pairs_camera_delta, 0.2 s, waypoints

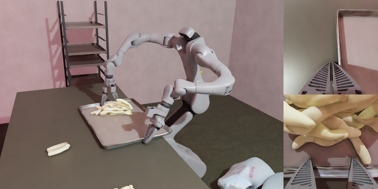R -263 83 2147, -4 91 40, -91 14 -40, 119. L 26 281 1580, -45 89 10, -42 -31 85, 3. Camera 827, 0 -94 -34

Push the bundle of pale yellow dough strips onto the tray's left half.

R: position x=+2 y=+0 z=-5 rotation rx=+0.1 ry=+0.0 rz=+0.0 grip=-1 | L: position x=-1 y=-1 z=+4 rotation rx=+0.1 ry=+0.1 rz=+0.0 grip=+1
